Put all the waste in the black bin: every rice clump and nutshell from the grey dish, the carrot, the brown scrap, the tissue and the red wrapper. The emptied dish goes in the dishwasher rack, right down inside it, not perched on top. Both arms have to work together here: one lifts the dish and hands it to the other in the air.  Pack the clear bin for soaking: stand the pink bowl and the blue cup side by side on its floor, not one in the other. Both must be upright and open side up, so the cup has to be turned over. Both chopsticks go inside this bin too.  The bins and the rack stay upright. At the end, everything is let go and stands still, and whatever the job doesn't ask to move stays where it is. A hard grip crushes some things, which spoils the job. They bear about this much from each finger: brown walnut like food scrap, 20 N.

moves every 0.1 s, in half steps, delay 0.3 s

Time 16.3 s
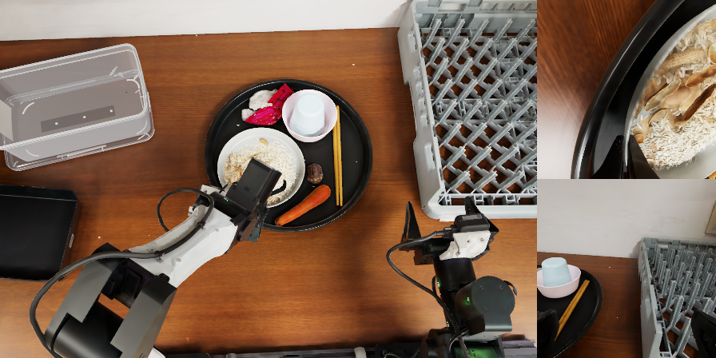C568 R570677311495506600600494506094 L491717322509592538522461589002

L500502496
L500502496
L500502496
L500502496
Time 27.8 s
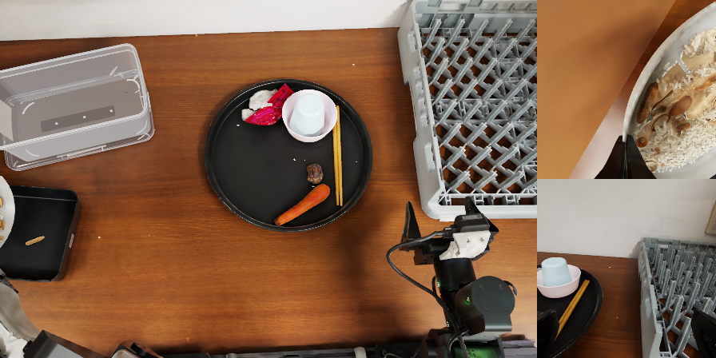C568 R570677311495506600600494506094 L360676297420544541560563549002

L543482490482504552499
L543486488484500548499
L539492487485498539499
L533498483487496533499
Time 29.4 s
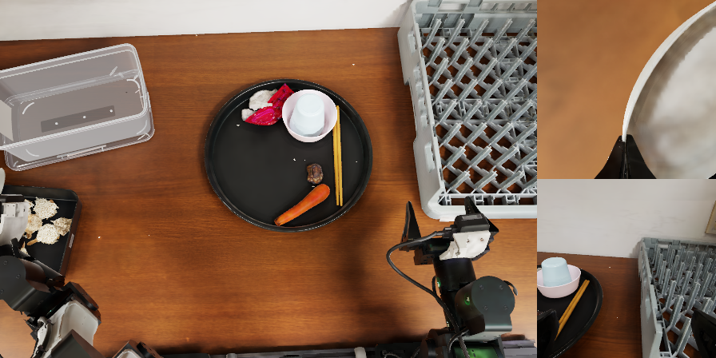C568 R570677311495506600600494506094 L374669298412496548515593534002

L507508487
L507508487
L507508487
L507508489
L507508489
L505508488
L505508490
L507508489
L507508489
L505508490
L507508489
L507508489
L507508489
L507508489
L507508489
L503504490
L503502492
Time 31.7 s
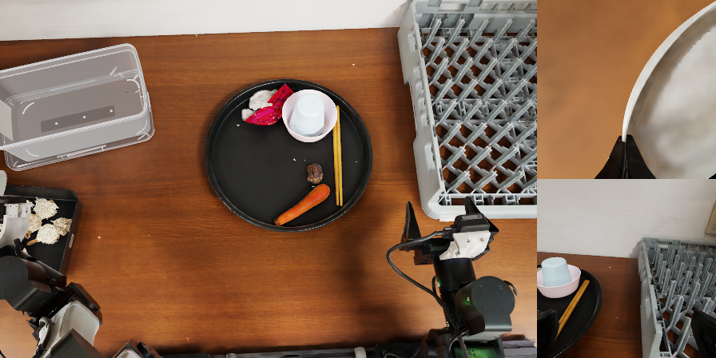C568 R570677311495506600600494506094 L374670298412497547515593534002

R489496509498496500485 L541470510
R483494512498494498493 L554458515506498499499
R481488514500494498500 L558452517506500499499
R479478518500494498500 L560444521512504497499
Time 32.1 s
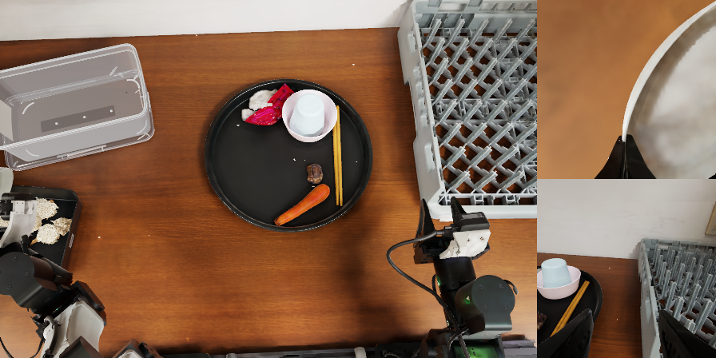C568 R569677312493507600600494507041 L379669300413498549516593532002

R476474522500494498500 L560436523518508494499
R474466522502492498500 L560432525521512490499
R474464524504492496500 L563434527523516486499
R474462526504492496500 L563436531525520484499
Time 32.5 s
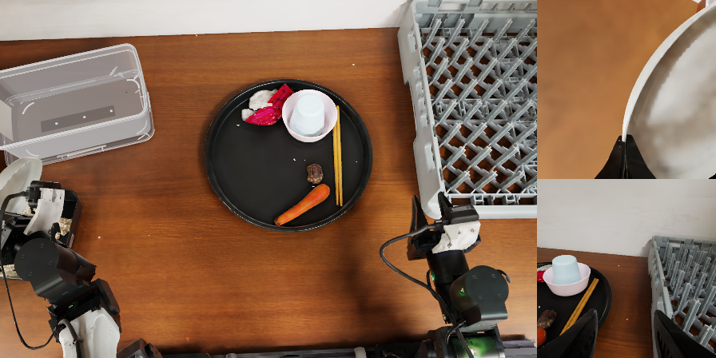C568 R565678315488509599599494513040 L391666305416502555521594528002

R470462527502492496500 L567440532525522482499
R470462527502492498500 L569444534524524480499
R470460527504492498500 L571448534524524478499
R470460529504492498500 L571450534522524478499
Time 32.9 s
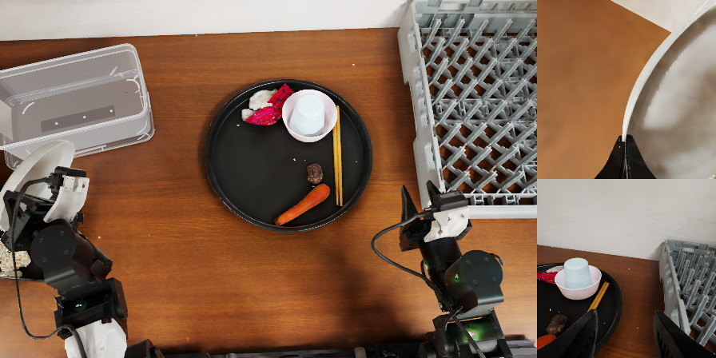C568 R560675319481511598598493519040 L402660311425507566532591527002

R470460529506490497500 L573452534520524476499
R468458529506490497500 L573454534518524474499
R464458529504488498500 L573456534518524474499
R462458527504486498500 L573460536518524472499
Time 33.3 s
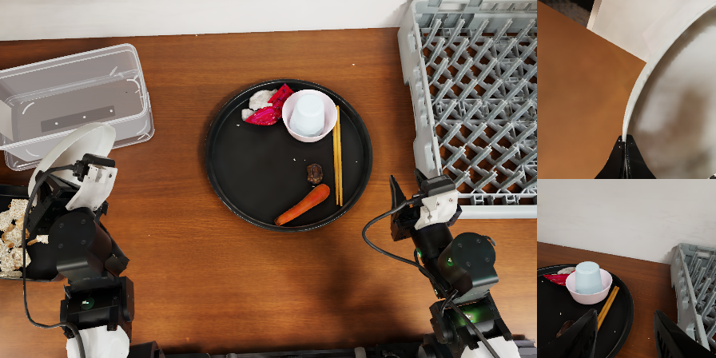C568 R555672323476513596597492525040 L416657318438512578546586524002

R462456527506486497500 L576468540514526473499
R458458526506484499500 L578474541510528471499
R456456528506484499500 L582474541508530471499
R458458528506484499500 L586474543508532471499
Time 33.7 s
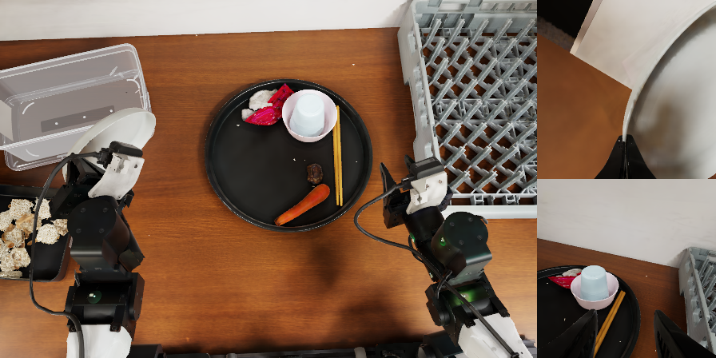C568 R551671328472516595595491530040 L428654324451515586558579519002

R458460526506484499500 L588474543508532471499
R456458526506482497500 L588478543505532469499
R456458526506482497500 L588480543501534470499
R456458526506484499500 L590480542501534470499
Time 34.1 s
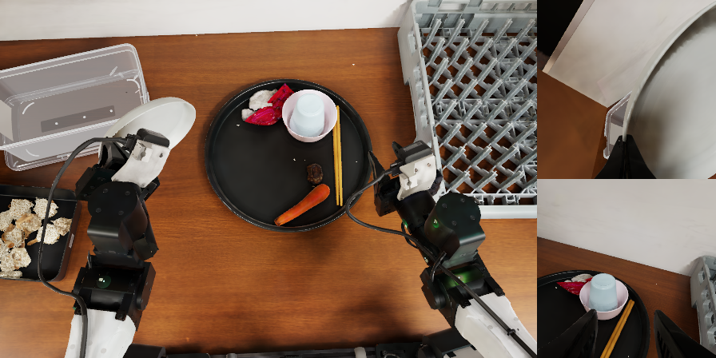C568 R545668332466517593593490536040 L441654330468520593568573509002

R454464526504484500500 L592478540501534470499
R456464526504484500500 L594478540499536470499
R458464526504486500500 L594478540498536472499
R460464522504488500500 L596478540496536472499
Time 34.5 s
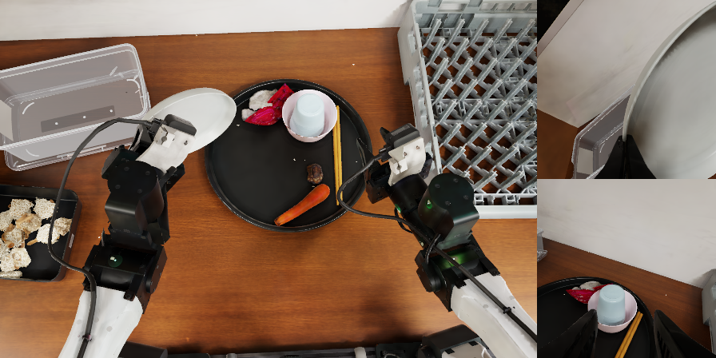C568 R540664337460517590590489542040 L454654337486525596576564495002

R469472515504490500500 L571480526498526478499
R477476512504492500500 L564480523498522480499
R479480510502492500500 L560478521498520482499
R477478510502494500500 L560476525498520482499
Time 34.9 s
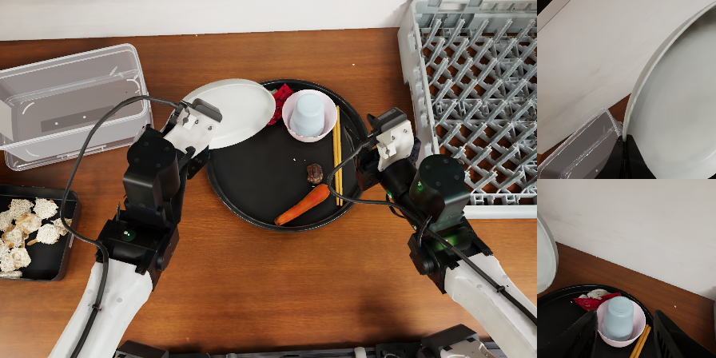C568 R535661340455517588588488547040 L466654343504530595580556479002

R481480508502494500500 L546480516499514484499
R483480508504496500500 L539480513501510486499
R487482507 L537478513501508488499
R487482507 L535478515501508490499
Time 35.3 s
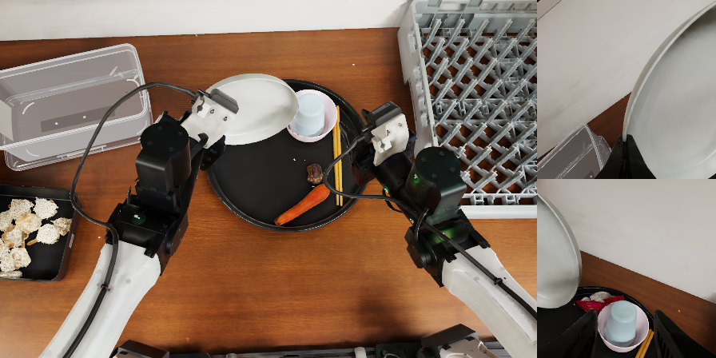C568 R533660341454517587587488548040 L473654346513531594581551472002

R489480507 L531476513501506490499
R489480507 L529478512501506490499
R489480507 L525478508501506490499
R489482507504496502500 L523480508501504492499
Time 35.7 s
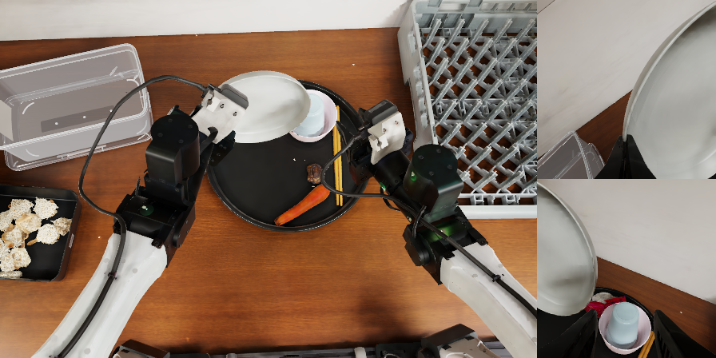C568 R532660342453518587586488549040 L477654348517532593581549469002

R491480507 L525478510503504492499
R491480507 L523480510503502492499
R493478507 L517480507503500494499
R493478507 L510476505503500494499
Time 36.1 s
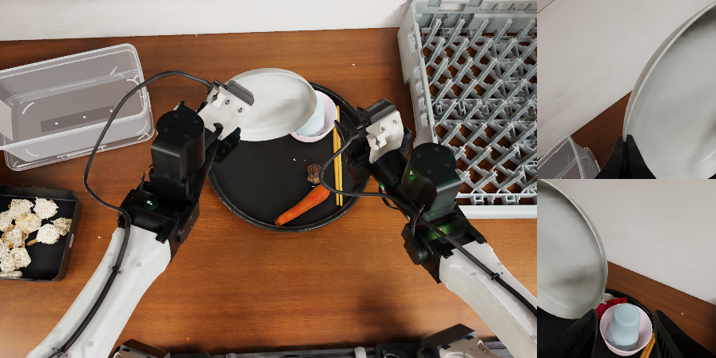C568 R531661342453518586586488550040 L480655349519533593581548467002

R492478505 L508472505505500492499
R492478505 L506472505505500494499
R492478505 L506474505503500494499
R492478505 L506474505503500494499
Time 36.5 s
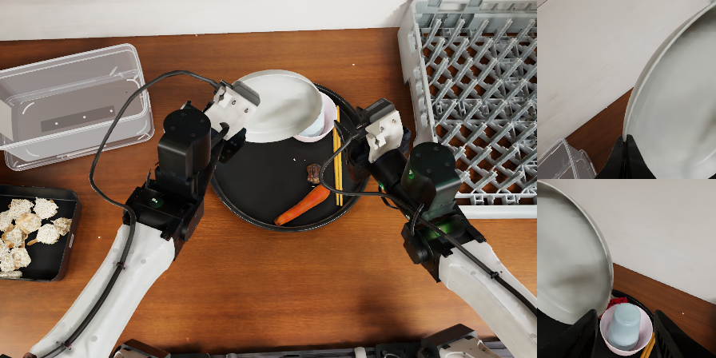C568 R531661342453518586586488550040 L481655349520533592581548466002

R492478505 L506474505503500494499
R494482505 L505478506503498494499
R494490503 L505480506503498494499
R496496500 L504484504503500494499
L504486504
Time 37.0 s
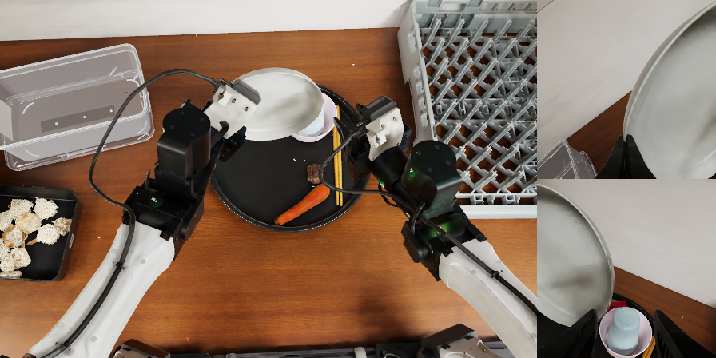C568 R531658343452516586586488550040 L482654349520532593581548466002

L504488504
L504486504
L504488504
L504486504
L504486504
L504486504
L504486504
L504486504
L504488502
L504490502
L502494502
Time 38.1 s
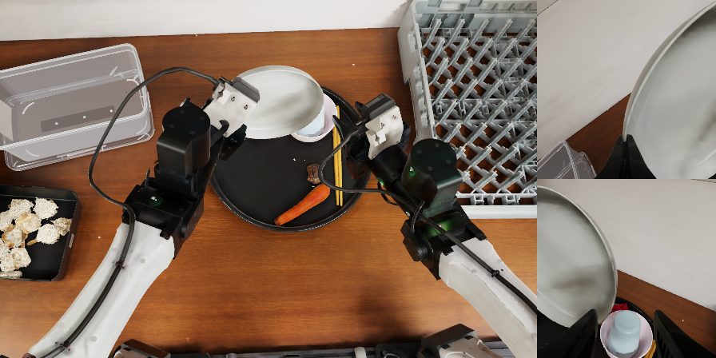C568 R530658343452516586586488550040 L482653350520531593582547467002

L502494500
L502496500
L502496500
L502496500
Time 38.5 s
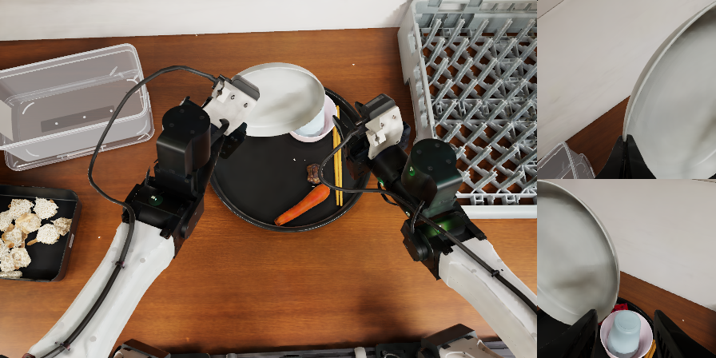C568 R530658343452516586585488550040 L482652350520531593582546467002

R493502509498500500500 L502496500
R485504515 L502496500
R476508528496502500500
R475510534
R479508534496504498500
R489508531496506500500
R492504529498508500500
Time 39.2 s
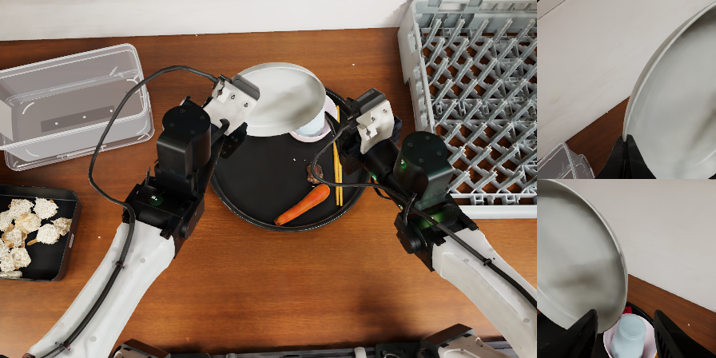C568 R525659347449517584584488553040 L482652350520531593582546467002

R496508524498508500500
R498506522498508500500
R502504518498506502500
R502504518498506502500
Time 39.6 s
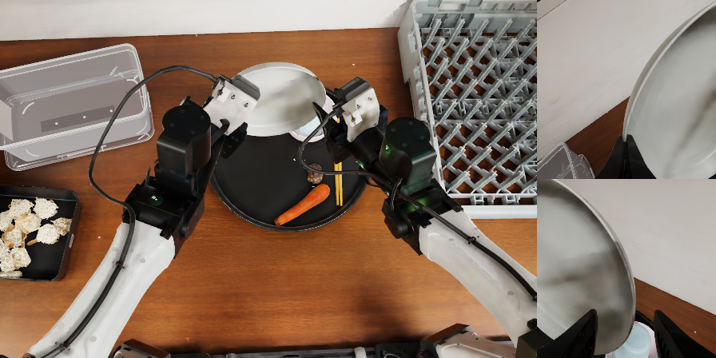C568 R522660351449518584584488553040 L482652350520530593582546467002

R502506518498506502500
R502506518498506502500
R503506514496506502500
R505504510496506502500
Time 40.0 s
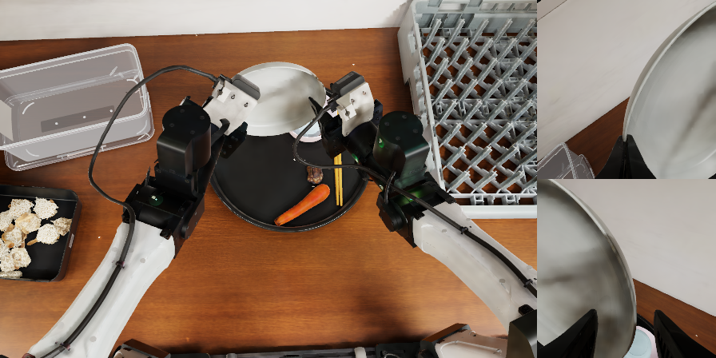C568 R521660353450518585584487553040 L482652350520530593582546467002

R505502506498506502500
R506506505496506500500
R506508505496506500500
R508506505496506500500
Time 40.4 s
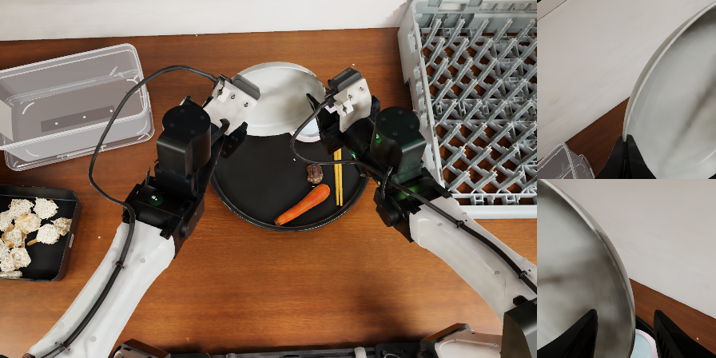C568 R520660355450517585584487553040 L482652350520530593582546467002

R508508503496506500500
R508508503496506500500
R508510503496506500500
R508508503496506500500
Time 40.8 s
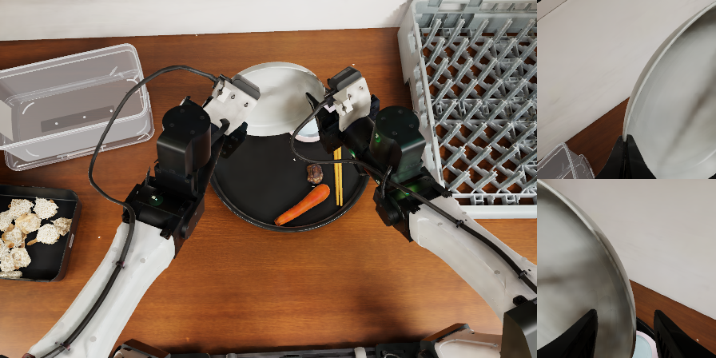C568 R520659355449517585584487553040 L482652350520530593582546467002

R508510503496506500500
R508510503496506500500
R508510503496506500500
R508510503496506500500
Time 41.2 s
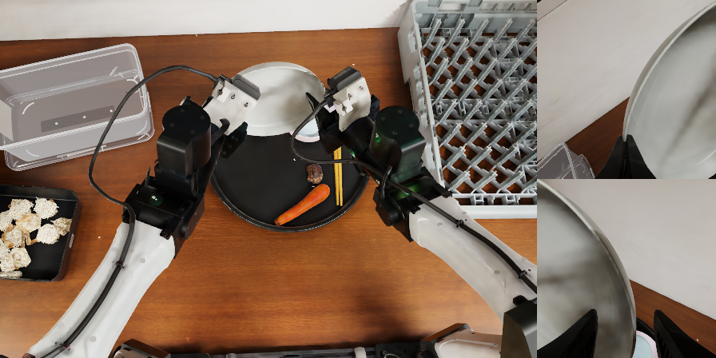C568 R520659355449517585584487553040 L482652350520530593582546467002

R508510503496506500500
R506510503496506500500
R506508501
R504508500
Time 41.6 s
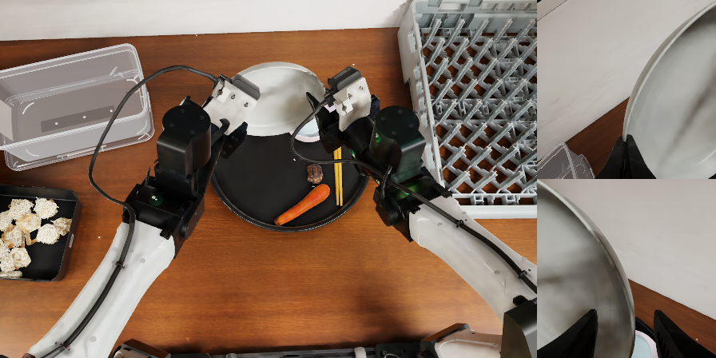C568 R520659355450517585585487552040 L482652350520530593582546467002

R502506500
R502504500
R500504500
R500504500
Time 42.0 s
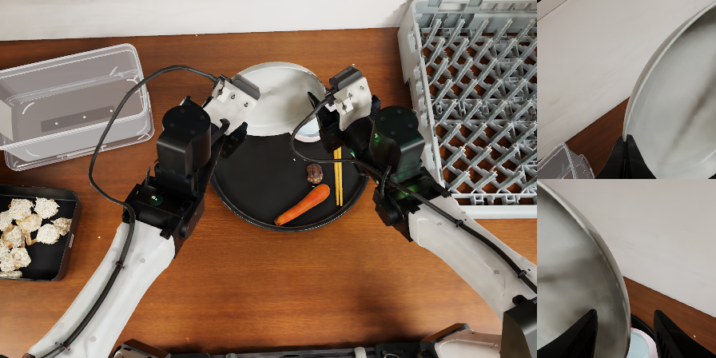C568 R521660355452518586585488551040 L482652350520530593582546467002

R500504500
R500504500
R500504500
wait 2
R500502498500500502460
R500502498500500500460
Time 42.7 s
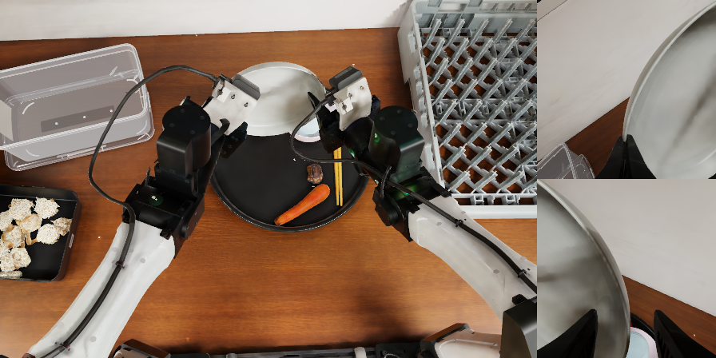C568 R521660355452518586586488550040 L482652350520530593582546467002

R502502498500500500486
hold
hold
hold
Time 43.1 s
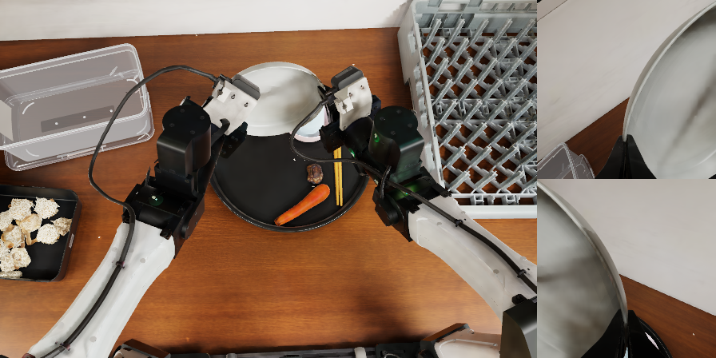C568 R521660356453518586586488550003 L482652350520530593582546467002

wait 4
L500500500500500500539
L500500500500500500539
L498502500498500500522
L498506500
L500506500
L500510498
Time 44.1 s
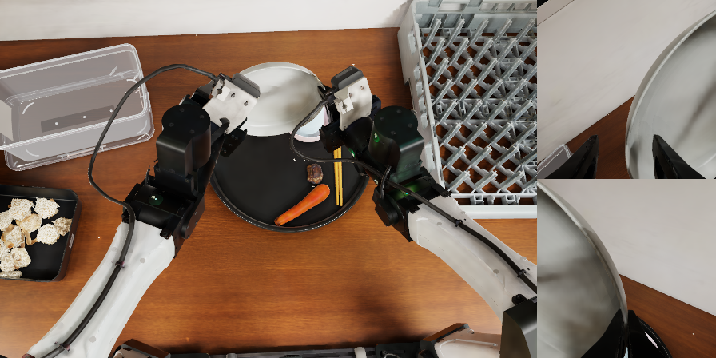C568 R521660356453518586586488550003 L482651350520529593583546467040

L497510488
L494506478
L490502457
L491506439
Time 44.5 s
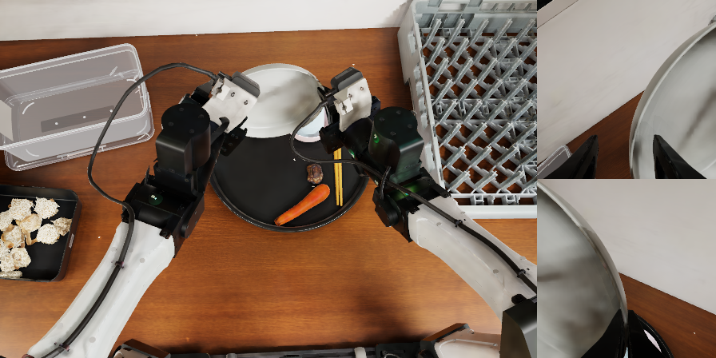C568 R521661355452519586586488550003 L482650350521529594583546468040

R516494501504500496498 L503530438492502505500
R530490499505502492498 L515558446488504505500
R554480497511502483498 L529592463479506510500
R574468496514504479498 L538608473471508511500
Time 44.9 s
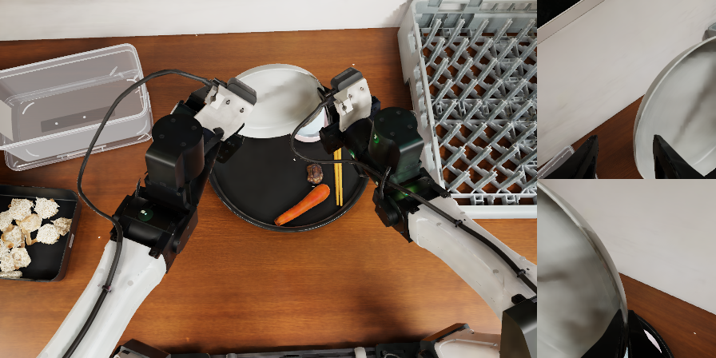C568 R521661355452519586586488550003 L482644342524524594583545467040

R584458493518502474498 L542612476459510514500
R582460491519500470498 L542620480451512514500
R579466489517498468498 L547610482449512514500
R577470489515498467498 L551584484453514510500
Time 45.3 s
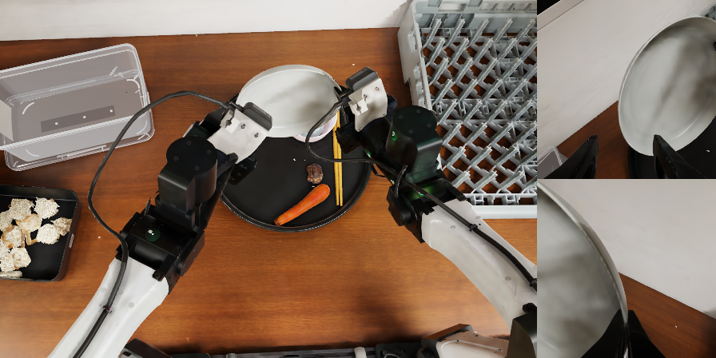C568 R532659356457520588586479547003 L490653336530534589579544457040

R577470489515498465498 L555578483453516508500
R577466489515498465498 L555584483453516508500
R578462491515498465498 L554590479453514510500
R576454493517496464498 L554590477453514510500
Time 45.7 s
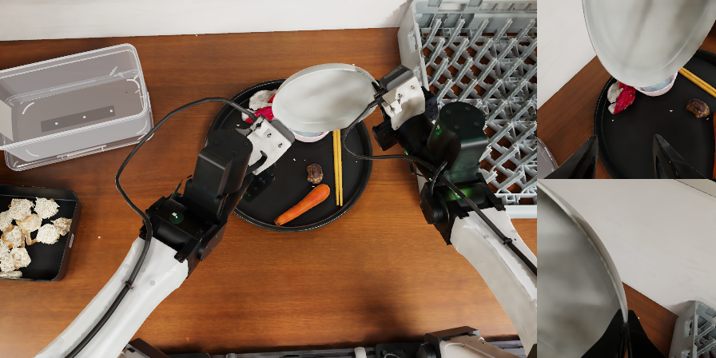C568 R547656355462521590582464544003 L497667333531560574572536441040

R576446495517496464498 L552590477453512510500
R576438497519496462498 L550590478453510512500
R576434497519494462498 L548592476453510512500
R576438495519494460498 L548594474455510512500
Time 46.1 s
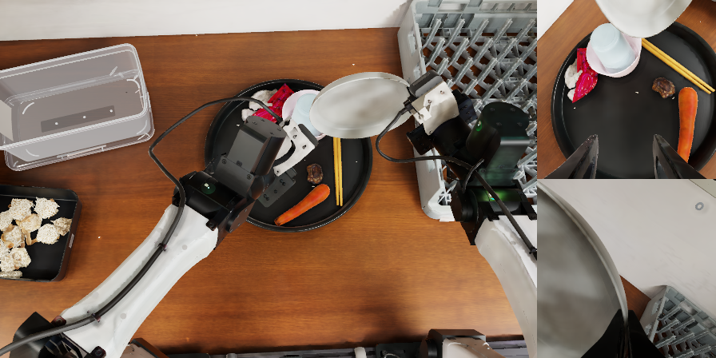C568 R564657353468528591575449542003 L506680330532579552565522427040

R576444495517494460498 L544594474457510514500
R576452497515494461498 L544594472457508514500
R578460499510494459498 L536586475467506511500
R578470501506496459498 L530576477475506508500
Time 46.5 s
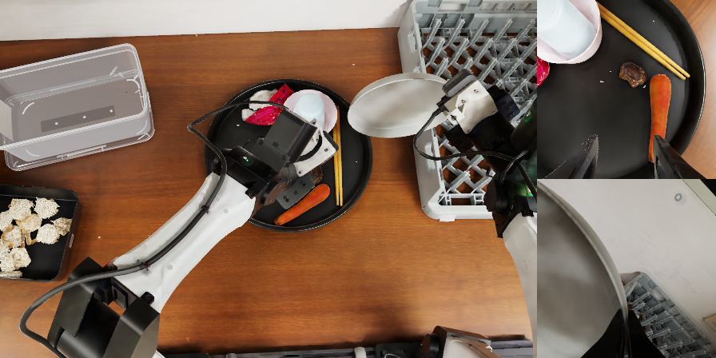C568 R577653353473530592567438540003 L513691328528590534561510421040

R577484503505496461498 L514556479483504508500
R571488504503494468498 L507540483488502505500
R555488505504494474498 L499530484490502505500
R545486506504494480498 L497528486490502505500
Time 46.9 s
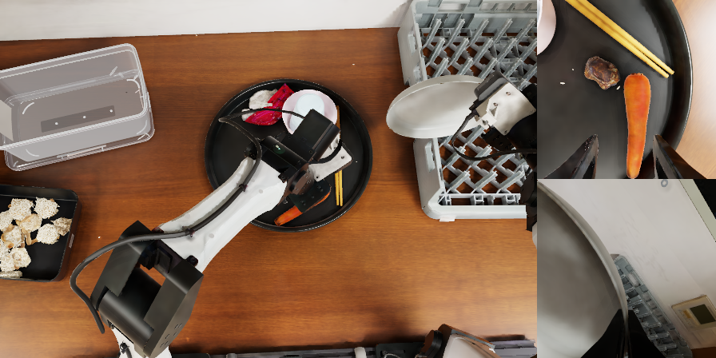C568 R591651351480532592556426538003 L520700326526594522558503419040

R537486505505494486498 L495528486490502505500
R535488505503494490498 L495528488492502505500
R529488506503494494498 L495528488493500507500
R523486508503496494498 L495528488493502507500
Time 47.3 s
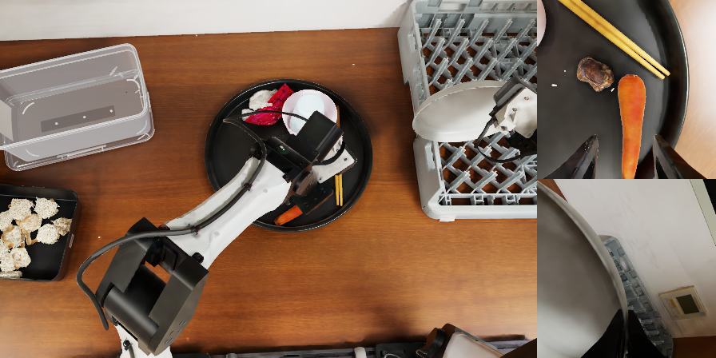C568 R600652351483534592548421538003 L520700326527594521558502418040

R517484507504496496498 L493528489493502507500
R519482506504496496498 L493528489493502507500
R521484506 L493528489493502507500
R523486508 L493528489493502507500
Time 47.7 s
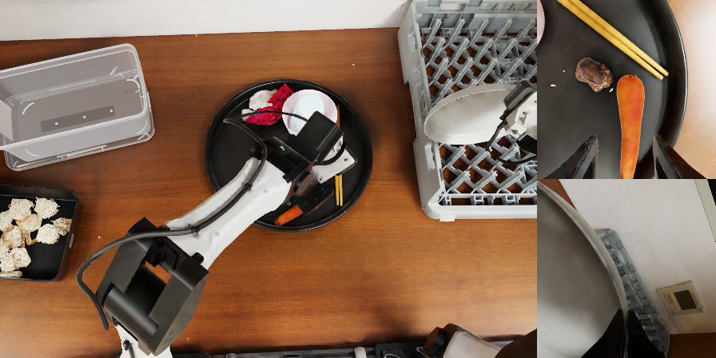C568 R603653351483535592546420539003 L520700326527594521558502419040

R519486506 L493528489493502507500
R513484507 L493528489493502507500
R509482507 L493526491493502507500
R507482507 L493520491494502505500
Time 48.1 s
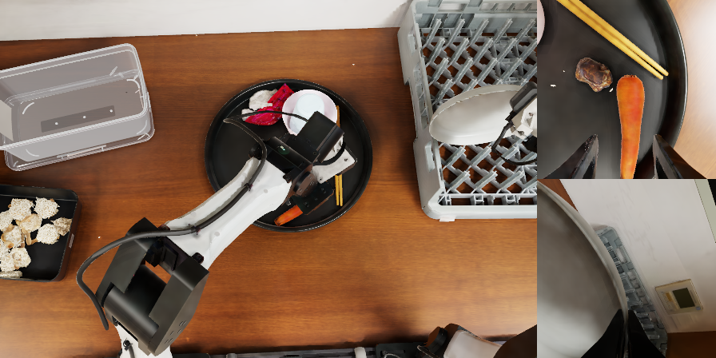C568 R606654351483535592546420539003 L520701326526594521558502419040

R507482507 L495512492
R507482507 L495506492
R507482507 L495506492
R507482507 L495506494
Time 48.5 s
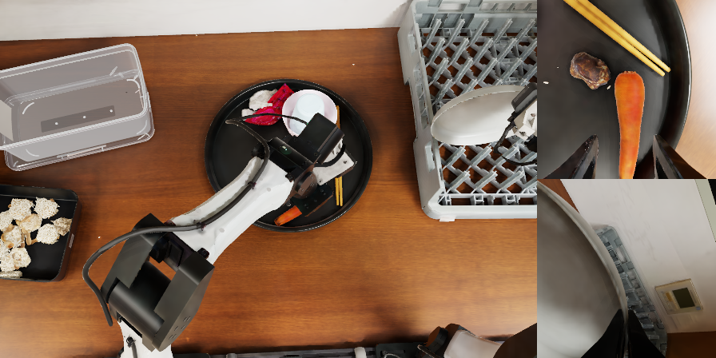C568 R606654351482535592545420539003 L520703325525595519558501418040

R507482507 L495508494
R506486505 L495508492
R504494502 L495506492
L495506492
L495508492
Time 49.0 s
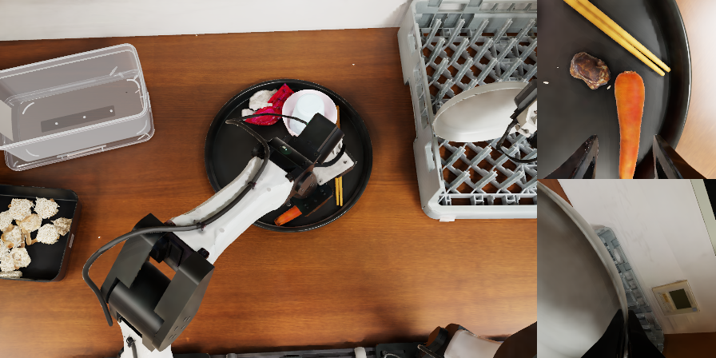C568 R607652351482534593544419538003 L520703325525595519558501418040

L495506494
L495508492
L495506494
L495508492
L495506494
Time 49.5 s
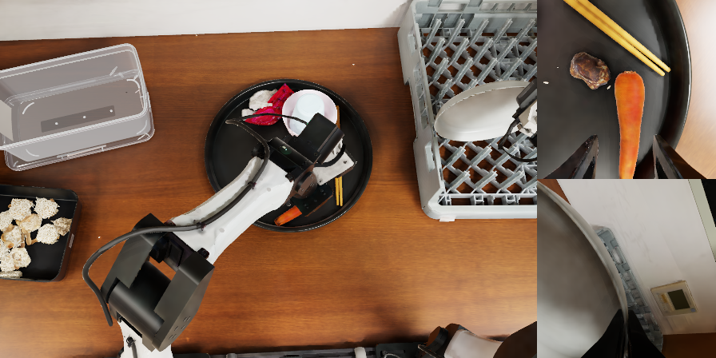C568 R607652351482534592544419538003 L520703325525595519558501418040

L495506492
L495506494
L495508494
L495506492
L495508492
L495506494
L495506494
L495506494
R504500500 L497516494496502502515
R508502501 L499526494494502505515
R520506500502502500498 L504550496493504507507
R528508500 L508566499493504507500
R534510499504502500498 L512566503494504505500
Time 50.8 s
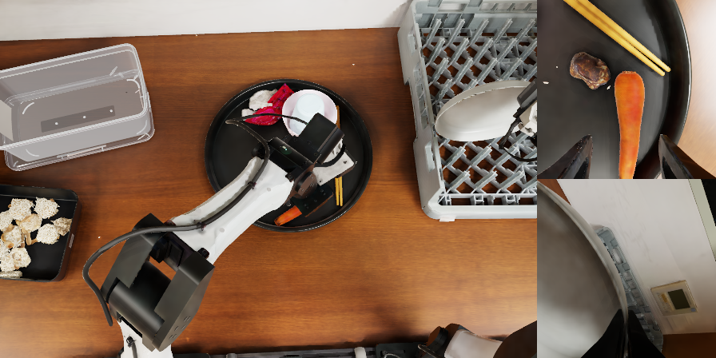C568 R608652352482534592545419538003 L520704325524595518558501418054

R536510501506502499498 L512558505
R534510501506502499498 L508542503
R532516499 L506530501
R530524499 L504520498
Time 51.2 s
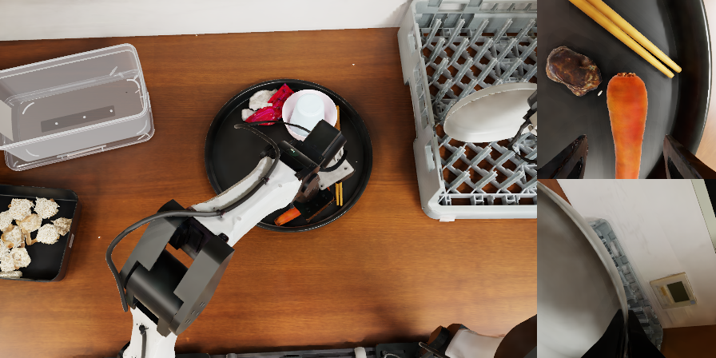C568 R614653351484532593545418536003 L521714326522597515557500418054

R530528499 L502516496
R530528499 L500514496
R530528499 L498512496
R530532499 L498510496
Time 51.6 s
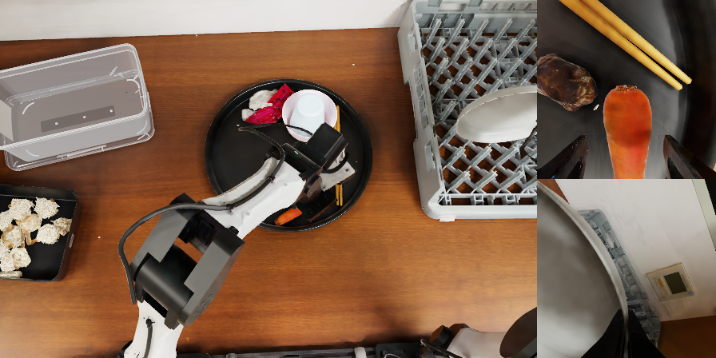C568 R621657351485531594547419535003 L522717326522596515557500418054

R530534501 L498510496
R536542501 L498510496
R536546501 L498510496
R534544499 L498510496
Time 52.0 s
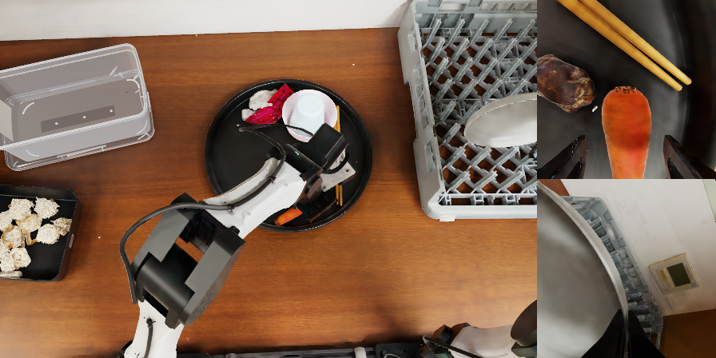C568 R626662351485531594547419534003 L523717326522596515557500418054

R518526500 L498510496
R512520501 L495510494
R510516501504496498498 L495508494
R514520501 L495506494
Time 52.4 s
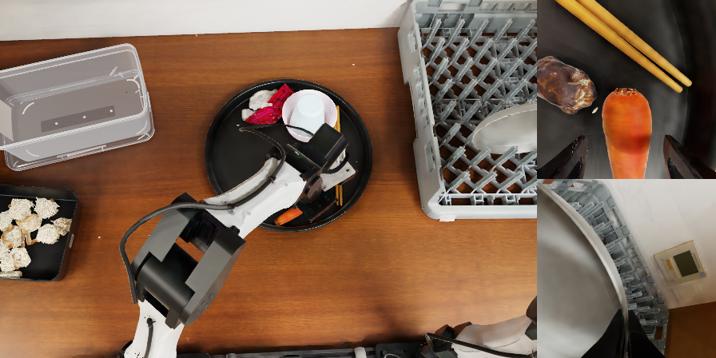C568 R633670351486532594547419535003 L523717327522596515557500418054

R510516499 L497506494
R506512501 L498506496
R506508501 L498504496
R506512501 L498504498
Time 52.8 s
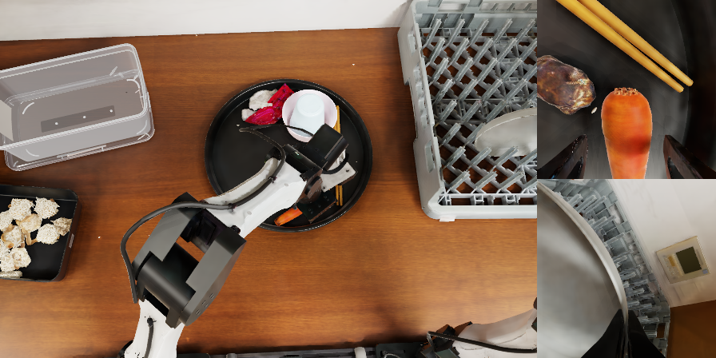C568 R635673351485531594547419535003 L523718326522596515557500418054

R508516499 L498504496
R508516499 L498504498
R504512500 L498504498
R502508502 L498504498
